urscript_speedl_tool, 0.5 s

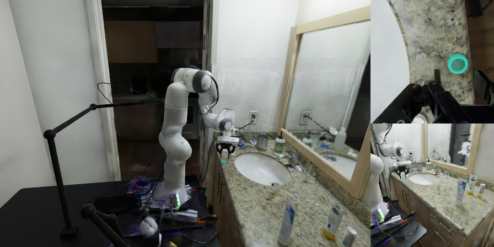R 279 660 1201, 0 100 0, -98 0 22, 50. Camera 704, 0 33 95, 100 0 0

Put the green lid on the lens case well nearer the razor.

speedl(in_tool([0.004, 0.007, 0.040, 0.00, 0.00, 0.00]), a=5)
rq_move(111)
